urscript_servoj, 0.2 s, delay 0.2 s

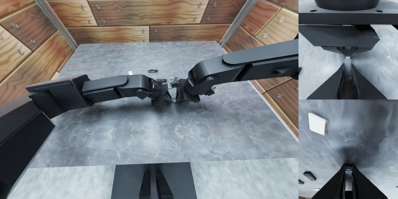R joints -89 43 113 -122 107 -7 -60, 414 -117 13, 1 19 -98, -100 0 -1, 17. L joints 54 -28 -81 113 58 -8 -45, 414 -73 16, 2 -75 -66, -100 -1 -2, 17. Torso joints 160. Base. Camera 218 24 367, 49 0 -87, -1 -100 -1
servoj([-1.5484, 0.7459, 1.9673, -2.1351, 1.8715, -0.1251, -1.0442]) # right
rq_move(212) # right
servoj([0.9444, -0.4856, -1.4082, 1.9754, 1.0040, -0.1407, -0.7919]) # left
rq_move(211) # left
set_torso([0.160])
set_base([0.000, 0.000, 0.0000])

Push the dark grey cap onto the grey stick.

servoj([-1.5382, 0.7114, 1.9567, -2.1260, 1.8547, -0.0989, -1.0491]) # right
rq_move(255) # right
rq_move(255) # left
